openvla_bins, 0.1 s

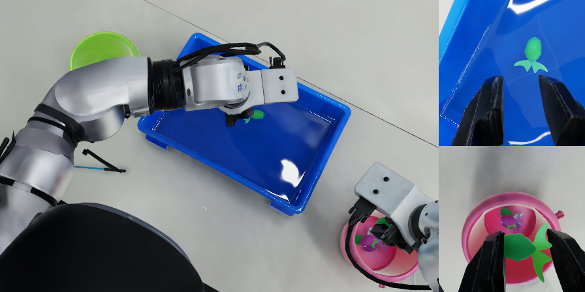R 233 105 603, -11 12 99, 67 -73 16, 36. L 43 -73 704, 24 4 97, 8 99 -6, 31. Camera 744, 0 -24 -97

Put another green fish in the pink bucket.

128 130 128 127 128 123 99 130 129 129 129 128 129 101
